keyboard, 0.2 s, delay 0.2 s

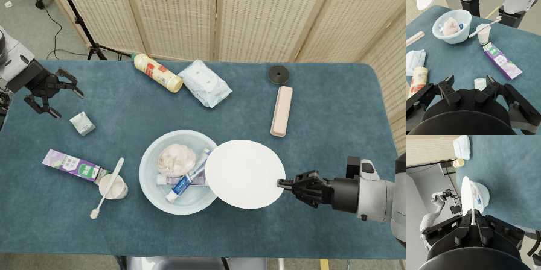R 208 641 119, -87 42 24, 30 86 -42, 5. L -407 702 376, 51 79 -33, -75 21 -63, 85. Camera 851, 0 93 37, 100 0 0

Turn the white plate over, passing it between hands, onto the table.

R> d24 f40 s18 i4 l1 x5 L> a5 f6 w3 e1 j1
